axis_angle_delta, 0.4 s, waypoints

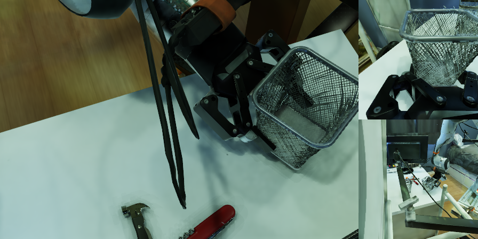R 362 203 34, -4 92 -39, 100 4 -2, 76. Camera 648 291 557, -34 -32 -88, -69 73 0

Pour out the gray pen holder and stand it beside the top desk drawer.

position: 0.4 0.1 -1.0; rotation: 0.76 -0.65 0.04 1.0; gripper: 5.0
